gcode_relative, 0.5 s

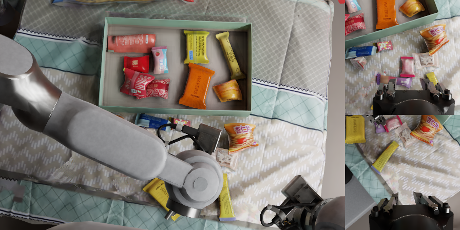R 192 -254 93, 10 14 -99, 80 -60 -1, 31. L 264 -62 71, 20 -4 -98, -19 -98 0, 51. Camera 120 -30 1170, 22 3 -97, 14 -99 0

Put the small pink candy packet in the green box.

T1 G91 G1 X0.0 Y0.0 Z0.0 A0.0 B0.0 C0.0 S31.9
T2 G91 G1 X7.3 Y0.0 Z-19.4 A-0.1 B0.0 C0.9 S50.1
